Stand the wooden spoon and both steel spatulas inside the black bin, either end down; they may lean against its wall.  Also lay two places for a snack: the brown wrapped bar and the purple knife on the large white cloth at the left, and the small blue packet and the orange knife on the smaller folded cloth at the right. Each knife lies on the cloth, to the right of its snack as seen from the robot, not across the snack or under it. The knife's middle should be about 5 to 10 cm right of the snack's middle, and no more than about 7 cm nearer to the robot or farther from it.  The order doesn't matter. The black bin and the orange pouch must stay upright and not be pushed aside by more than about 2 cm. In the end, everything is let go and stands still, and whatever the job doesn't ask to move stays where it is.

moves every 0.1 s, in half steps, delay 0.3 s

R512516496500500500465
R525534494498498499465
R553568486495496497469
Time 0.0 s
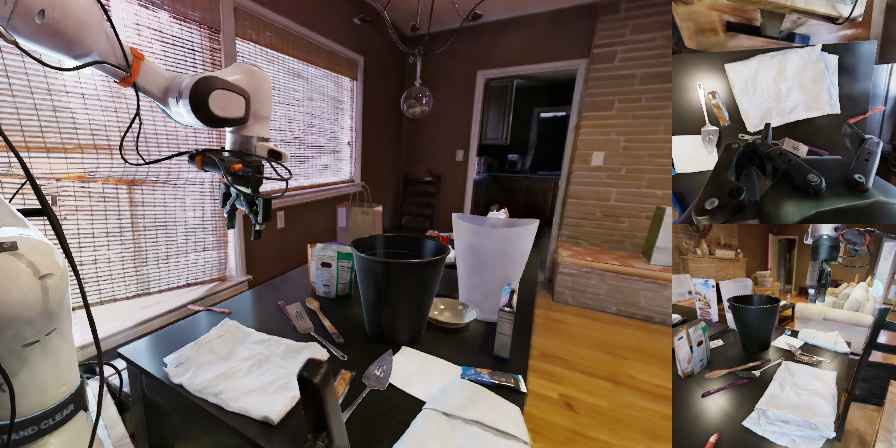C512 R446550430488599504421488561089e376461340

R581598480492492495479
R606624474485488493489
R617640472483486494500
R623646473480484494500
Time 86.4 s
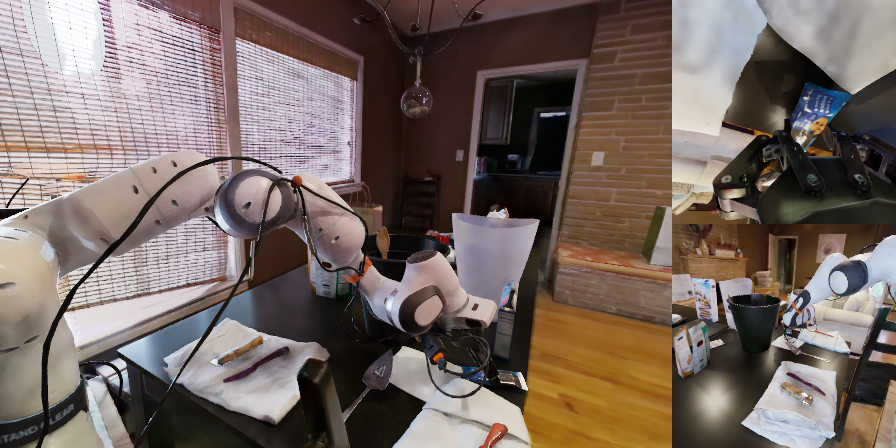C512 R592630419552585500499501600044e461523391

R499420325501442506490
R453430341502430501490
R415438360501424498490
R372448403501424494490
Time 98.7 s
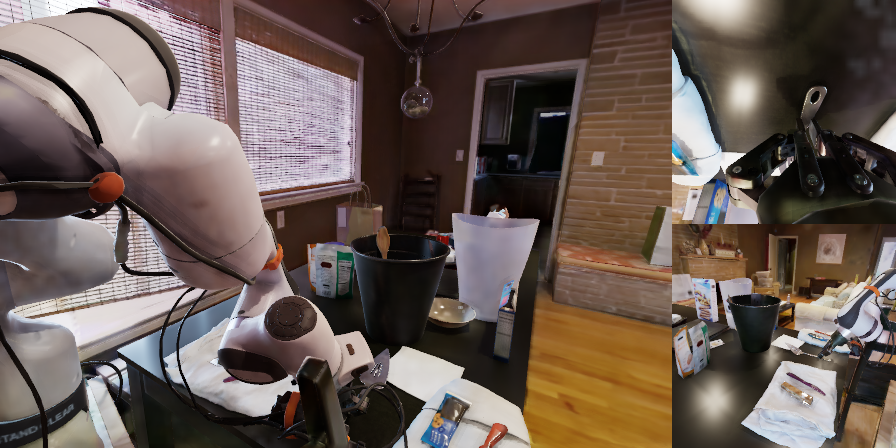C512 R504632394525585546412500548014e444491320

R494410510502486504490
R486372510501474506490
R481340516505456508490
R476328516506442506490
R485324517510438499490
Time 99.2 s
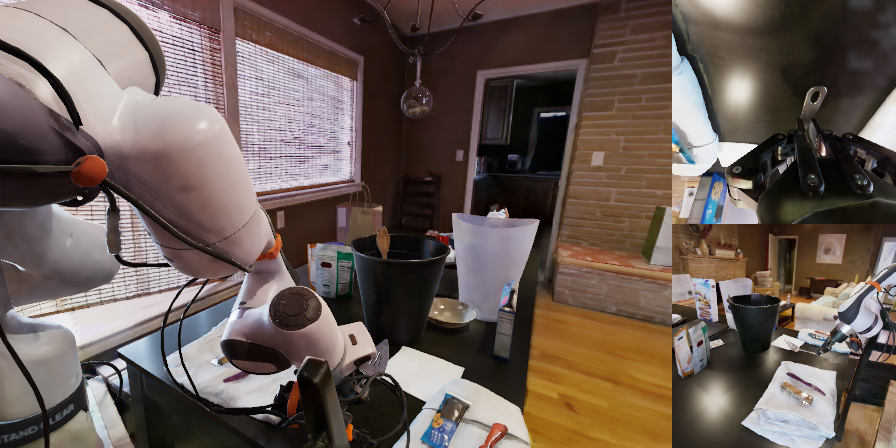C512 R505625398522584550411497545014e440488319

R506320520517436492490
R536320529523442486490
R558320539527448479490
R573340541525460478490
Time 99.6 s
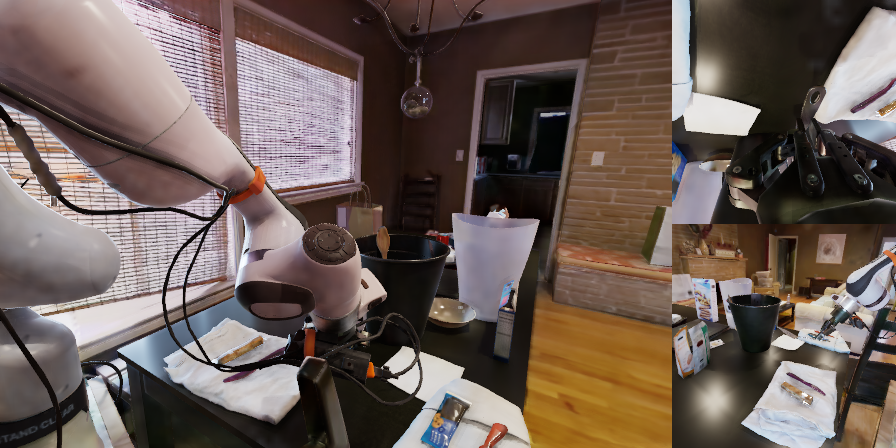C512 R499597403500582557402489515014e422478314

R577362539521468478490
R570398527516478482490
R562424522512484484490
R549452512508488486490
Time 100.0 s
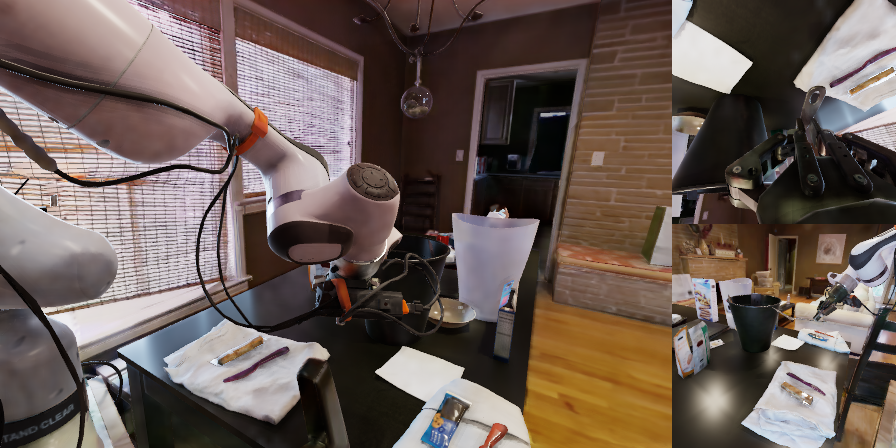C512 R503578409491578562400494494014e418478310

R541468502507492488490
R534478495506496490490
R532482490508496491490
R532482490508498491490
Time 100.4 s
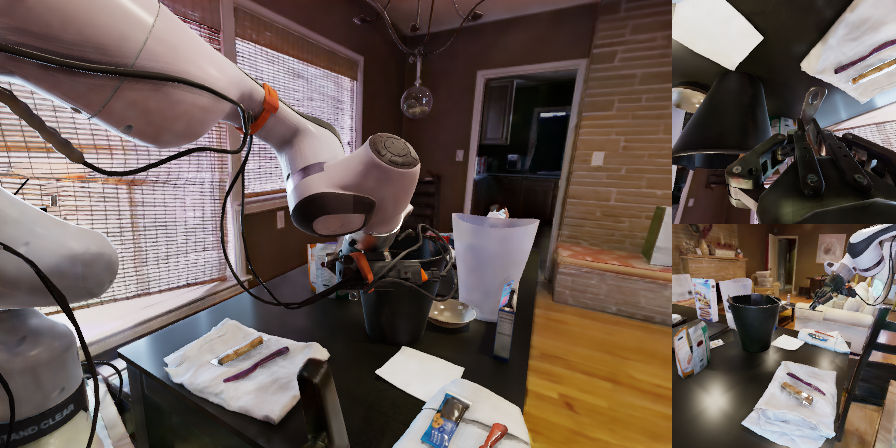C512 R508568413490577563401498486014e420479310

R532482490508498491490
R529486492507498493490
R520492494505498496490
R510498499
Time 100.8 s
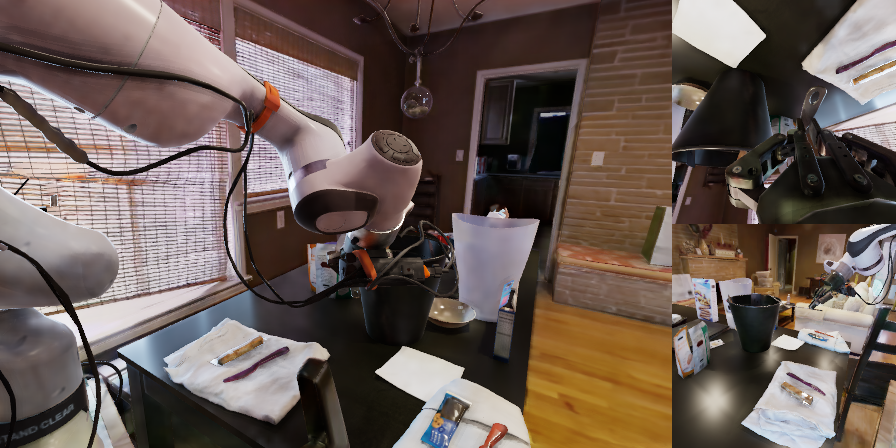C512 R509567413491577564401500485014e421480309

hold
R499502506
R498502503
hold
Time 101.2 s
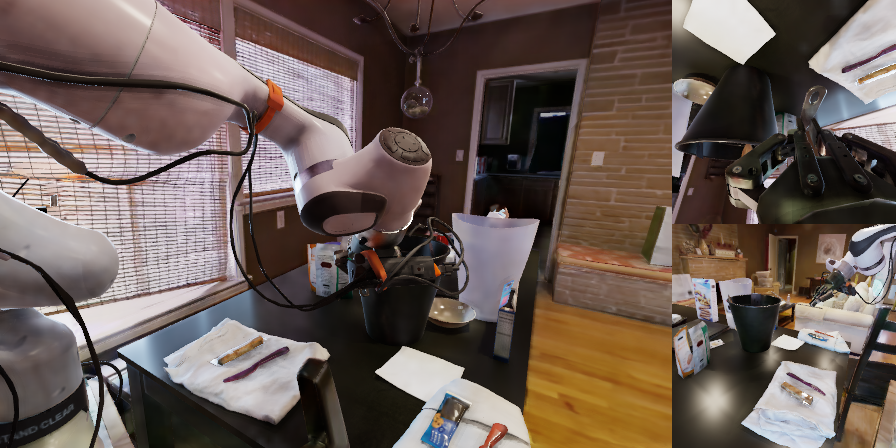C512 R512566412492575566401503485014e421482307

hold
R500502496
R500502496
R500502496
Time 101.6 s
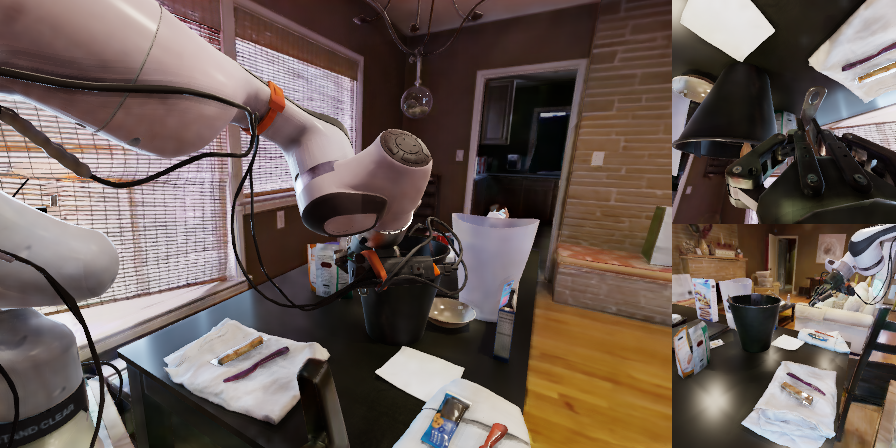C512 R512566413491575566401503484014e422483307

R500502496
R500502496
R500502496
hold
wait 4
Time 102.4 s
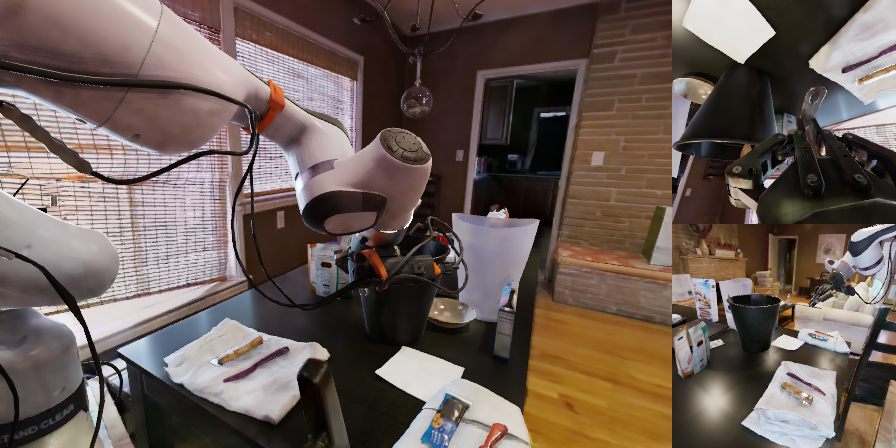C512 R512566412492575565401503484014e422482308

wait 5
R509486513
R521472523499500497490
R544442546493498489490
R562418567487496480490
R584412592469492467490
R599416606453490459490
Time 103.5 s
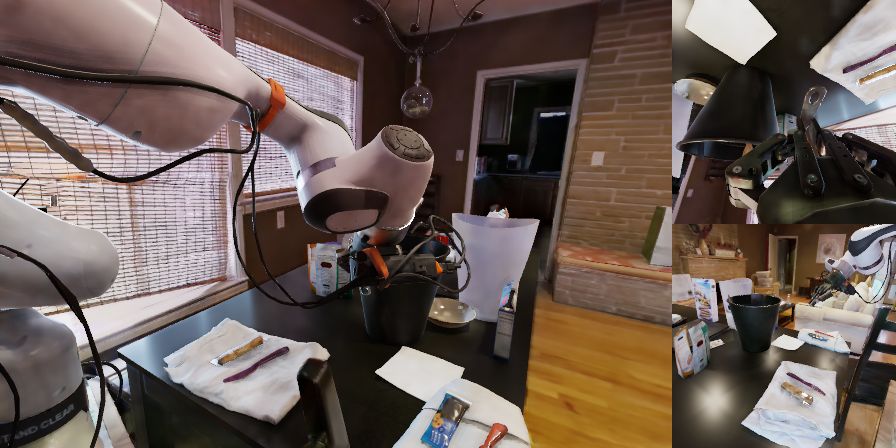C512 R514564413493576565401504485014e423481311

R604442612437488454490
R608466607429490451490
R586480570443494462490
R578490556442492461490
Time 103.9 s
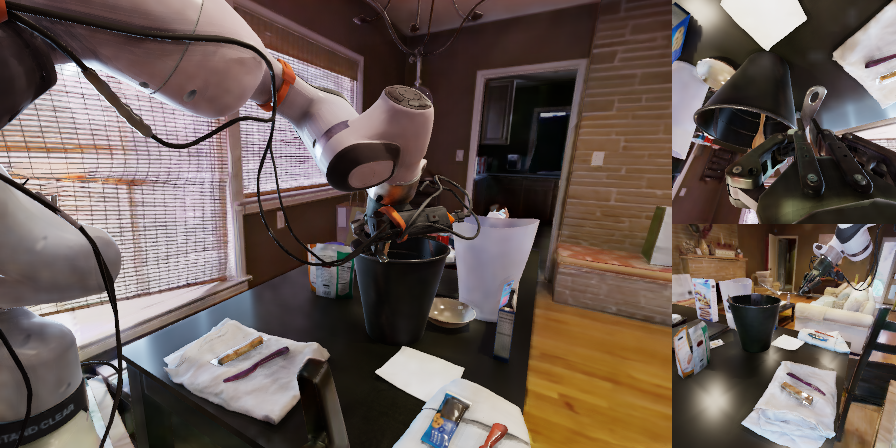C512 R525552428502584554404516478014e428476325

R575502542439490462490
R576526545432486462490
R568540557430484465490
R563552561429482470490
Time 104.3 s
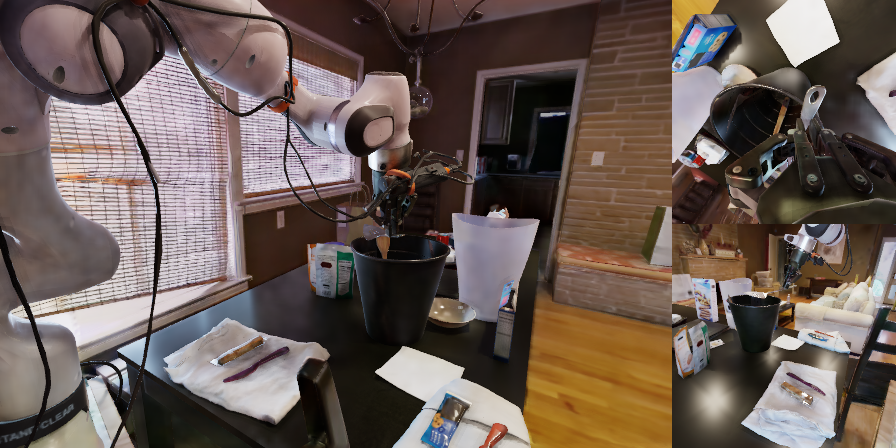C512 R534549440516594530409526467014e432471347

R564564564429482474490
R566580560429482477490
R569594560430484480490
R569608555430486484490
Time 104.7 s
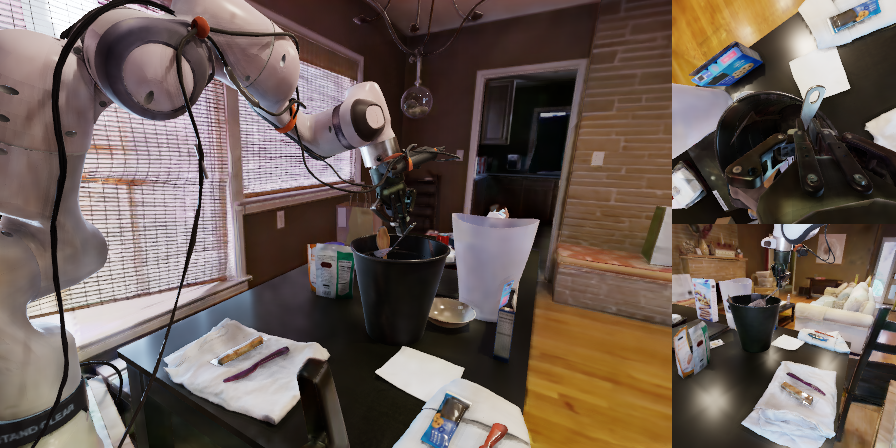C512 R542550447534594496418528450014e438475364

R568614550429486486490
R562628541435486490490
R553640536443488493490
R539634524460490496490
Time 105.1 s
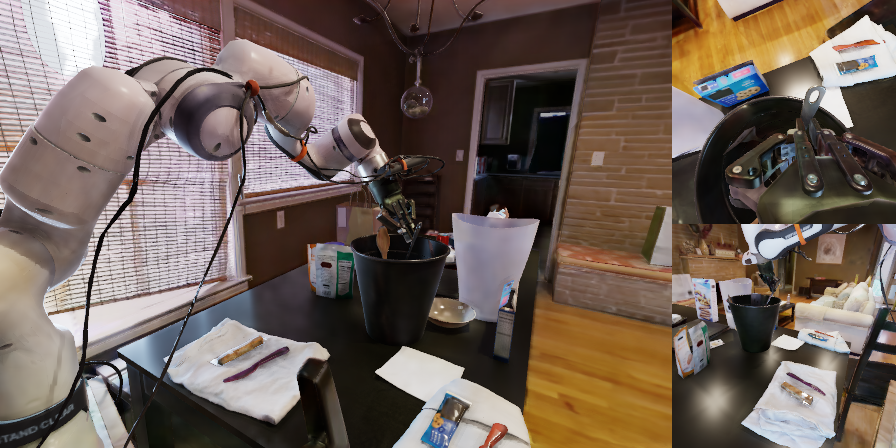C512 R549557453547581466425516436014e445487383

R530620516472494499490
R520596510485494502490
R515574507489494503490
R508554505491494504490
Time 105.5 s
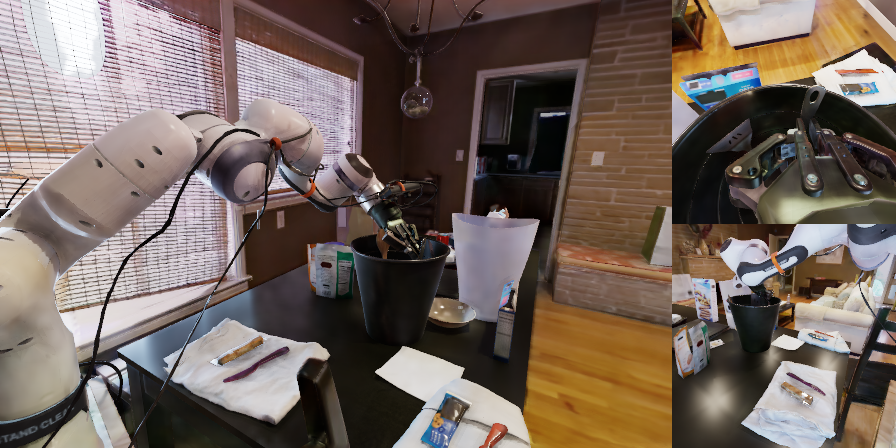C512 R556574458553567448428503430014e449504399

R505544508491494504490
R501540510492494502490
R498542511492494502490
R497544508491494504490
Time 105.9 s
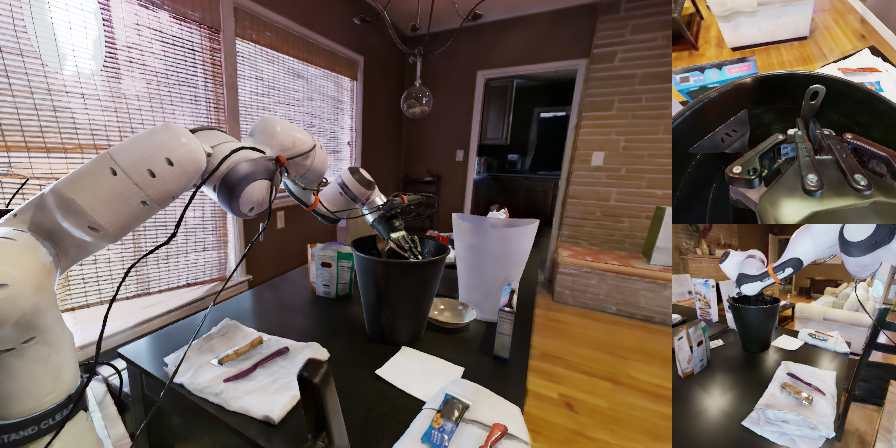C512 R557578457553566447428502431014e450510401

R497544508491494504490
R499540506492494502490
R501528506494496501490
R502512504
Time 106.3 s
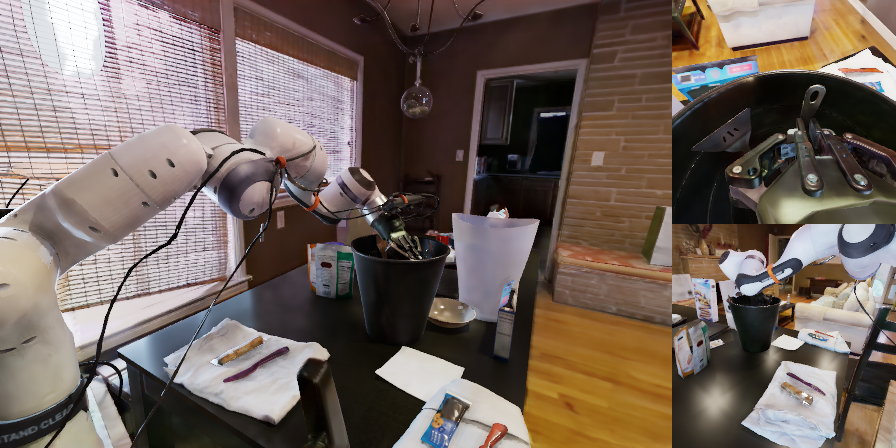C512 R557579458553566447429500430014e450511402

hold
hold
hold
hold
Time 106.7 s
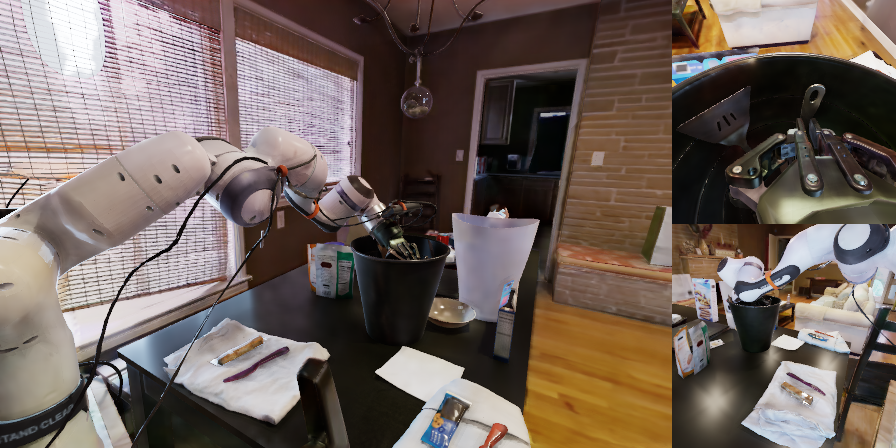C512 R558583459554564446430498429014e450514404

R498500499502500501524
R498500499502500501524
R498500499502500501523
R498500499502500501514
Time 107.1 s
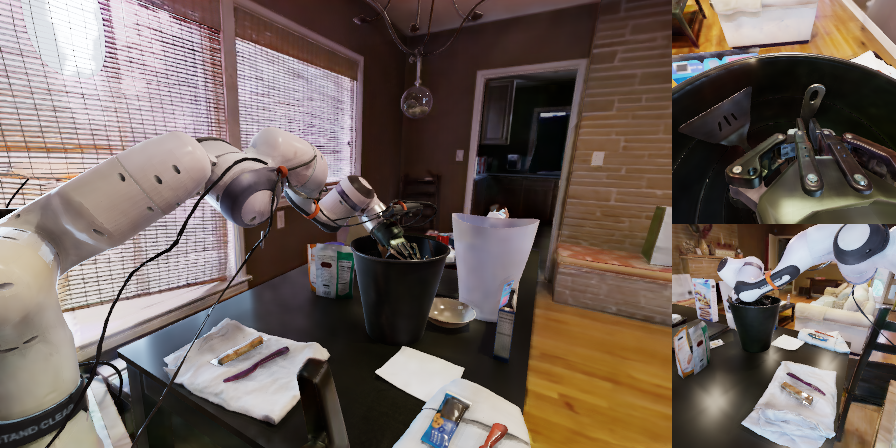C512 R558583459554564446430498429014e450514404

hold
hold
hold
hold
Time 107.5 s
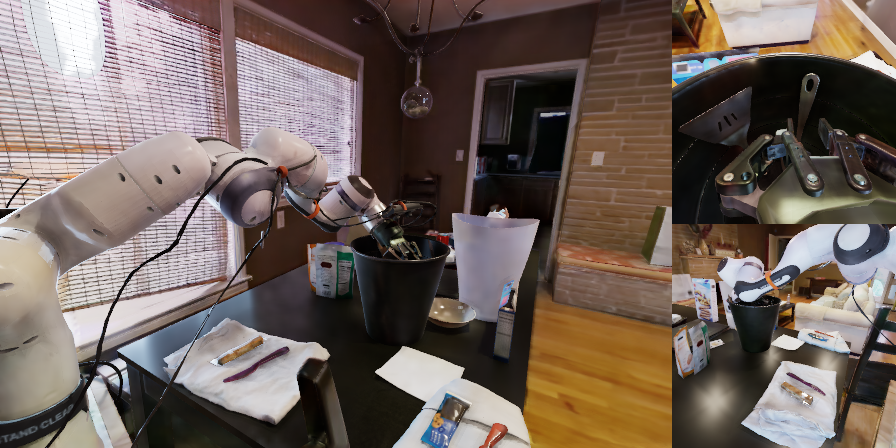C512 R558583459554564446430498429038e450514404

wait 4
R489486510
R481474516
R470452526
R459434531500500500500
R443404531498502503500
R433382529494504506500
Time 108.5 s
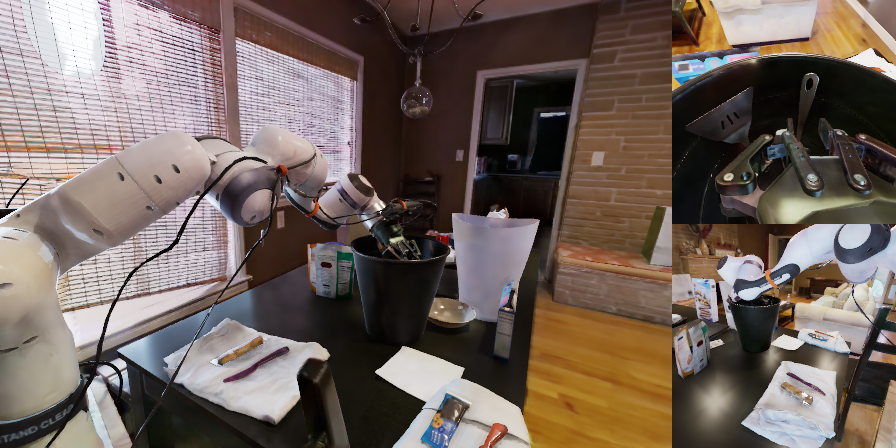C512 R557581461553566447430499428038e449512404

R421374517493504503540
R414378510493502500540
R418400499494500499540
R425420488493500496538
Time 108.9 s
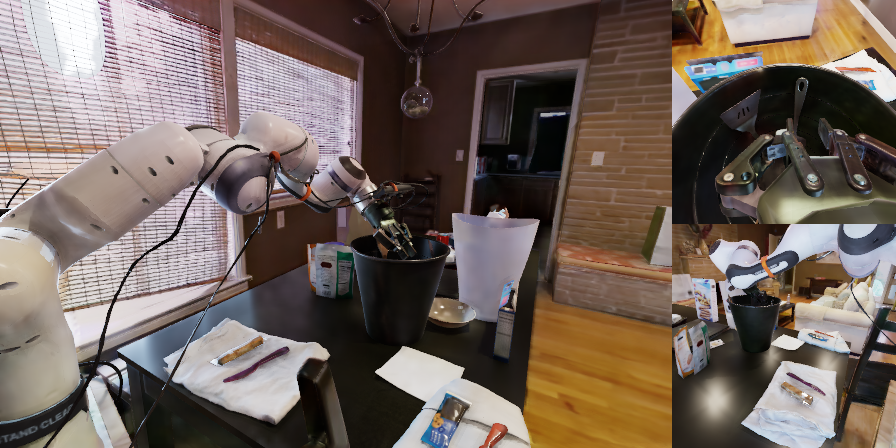C512 R550569465552567448430499429040e446507405

R442442483493500496528
R457460482493502496519
R473478483495504497510
R483492485495504497500
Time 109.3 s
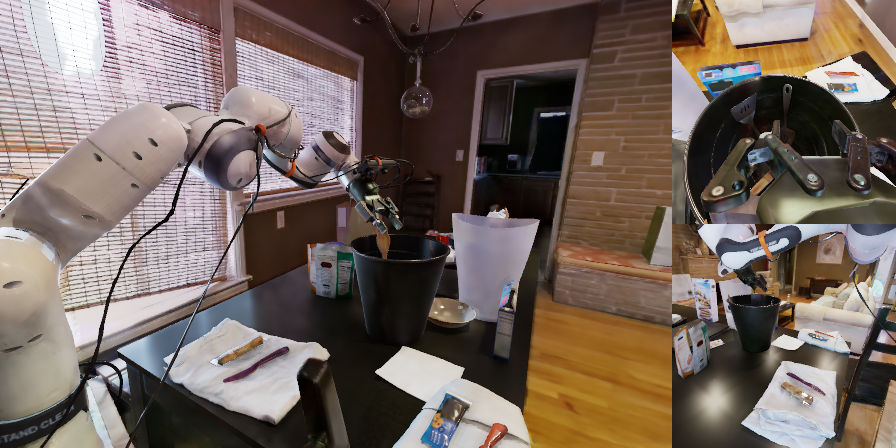C512 R539553469553567449431499428074e440498404

R490498486497506498500
R492502486497506498500
R494500487497506498500
R494500487
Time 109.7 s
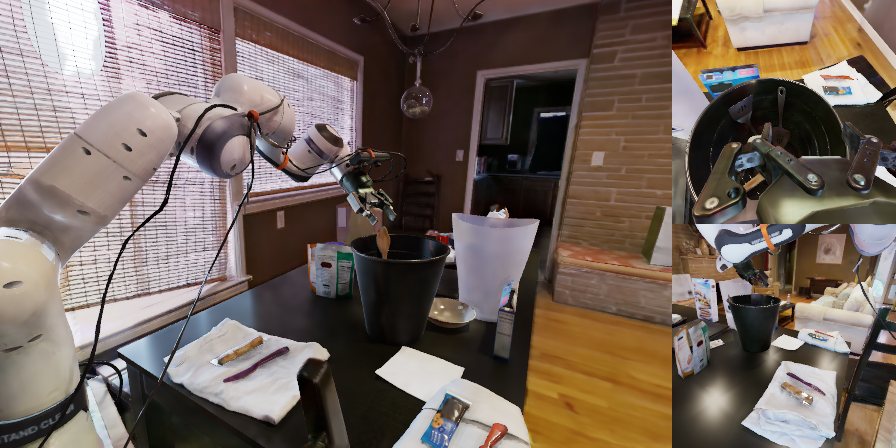C512 R535549468554566448432499427088e438494402

R496498491
R497498493
R499496497
hold
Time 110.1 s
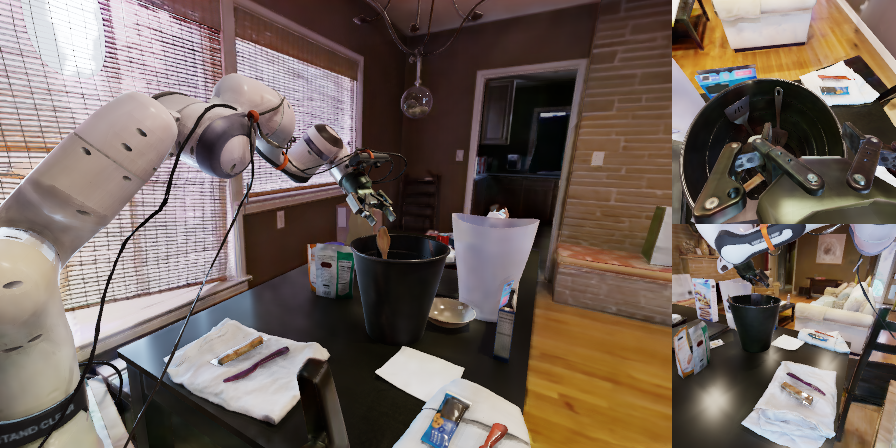C512 R535549467553566447430498428088e438494402

hold
hold
hold
hold
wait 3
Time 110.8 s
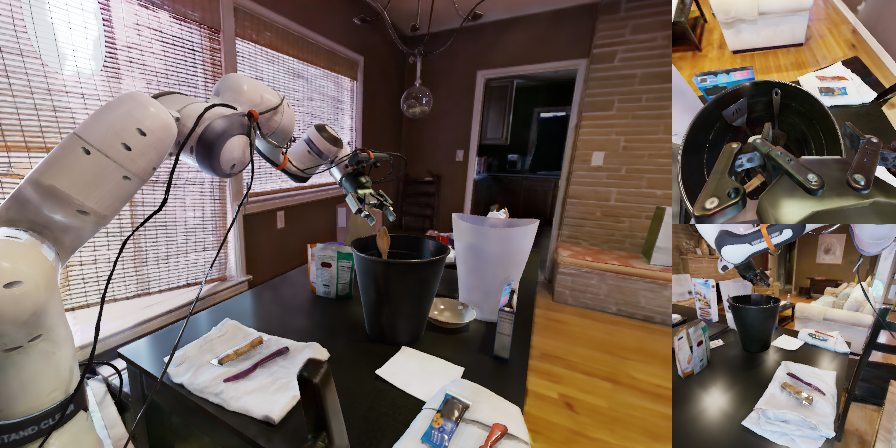C512 R535549466553565446429498429088e438494402

hold
hold
hold
hold
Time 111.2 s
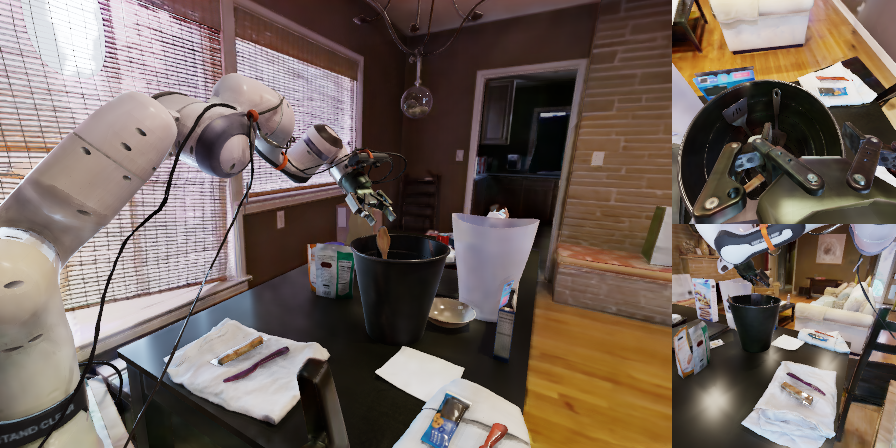C512 R534549466553565446430498429088e438494402

hold
hold
hold
hold
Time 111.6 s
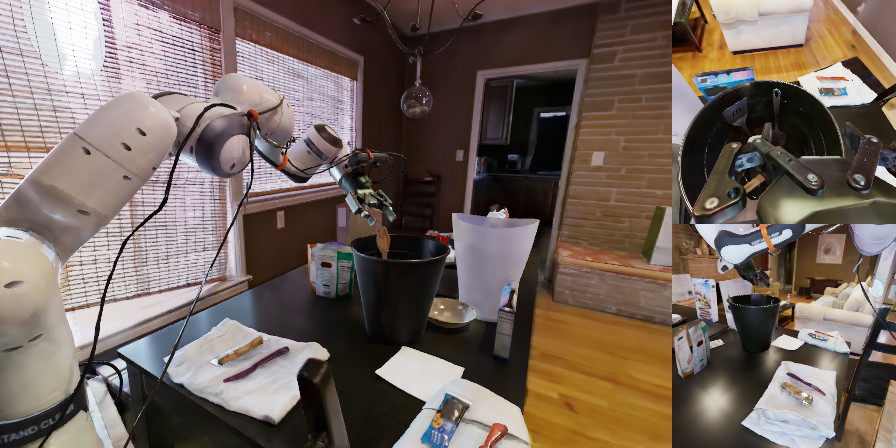C512 R534549466553565446430498429088e438494402

hold
hold
hold
hold
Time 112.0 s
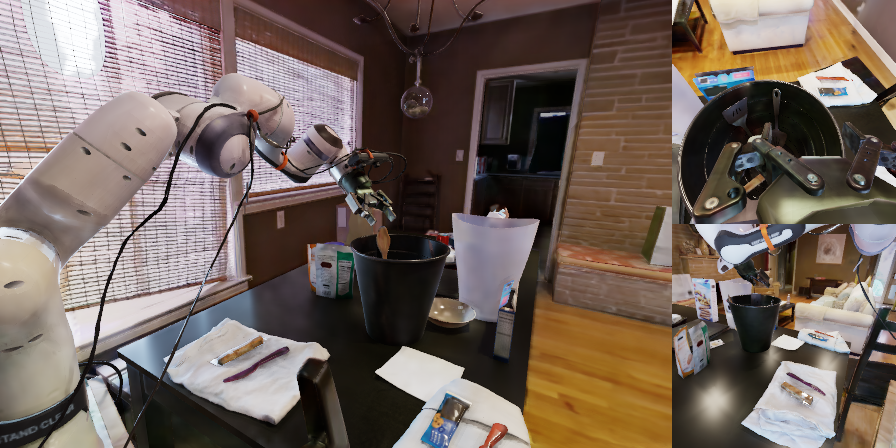C512 R534549466553565446430498429088e438494402

done
